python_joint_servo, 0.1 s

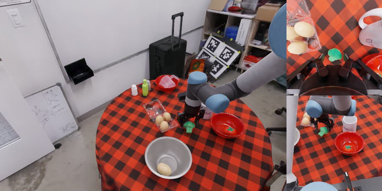R joints -199 -45 105 -150 -90 9, 609 -67 48, 0 0 -100, -47 -88 0, 70. Camera 299 506 748, 59 -51 -63, -68 -73 -5
arm.servo_j([-3.473, -0.789, 1.829, -2.610, -1.566, 0.162])
arm.gripper.move(0.070)

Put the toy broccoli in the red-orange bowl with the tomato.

arm.servo_j([-3.476, -0.761, 1.825, -2.634, -1.566, 0.162])
